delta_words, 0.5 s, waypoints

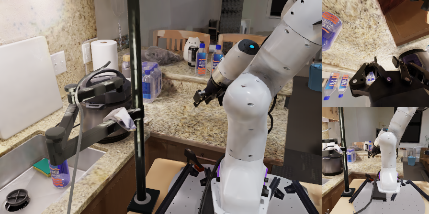R 168 502 1089, -33 80 50, -85 -2 -53, 55. Camera 823, 0 43 90, 100 0 0

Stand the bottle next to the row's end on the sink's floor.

R right 174 up 58 away 51 tipaway 11 cw 12 tipleft 4 close 1
